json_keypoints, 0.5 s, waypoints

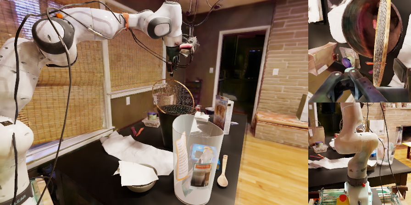R 750 -74 530, 44 27 -86, -84 -22 -50, 59. Camera 39 -619 553, 69 69 -22, 70 -71 0
{"arm": {"points": [697.1, -106.1, 632.7, 783.1, -64.9, 549.7, 716.5, -82.2, 510.1]}}

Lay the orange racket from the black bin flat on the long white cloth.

{"arm": {"points": [694.9, -115.3, 631.4, 779.5, -73.2, 547.3, 711.5, -89.1, 508.8]}}
